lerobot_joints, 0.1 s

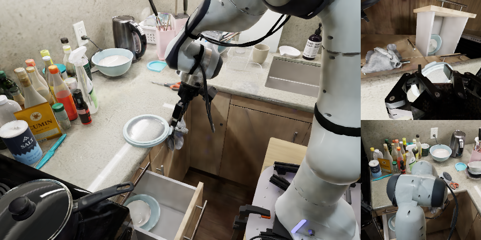R joints -17 17 -9 -132 47 140 -69, 486 -170 48, 19 36 -91, -12 93 35, 61. Camera 167 482 674, 32 -69 -65, -91 -42 0
{"j1.pos": -17.3, "j2.pos": 16.8, "j3.pos": -9.2, "j4.pos": -132.1, "j5.pos": 46.6, "j6.pos": 140.1, "j7.pos": -68.5, "grip.pos": 69}

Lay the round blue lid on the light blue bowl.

{"j1.pos": -10.5, "j2.pos": 16.3, "j3.pos": -11.2, "j4.pos": -132.5, "j5.pos": 31.7, "j6.pos": 145.9, "j7.pos": -59.1, "grip.pos": 68}
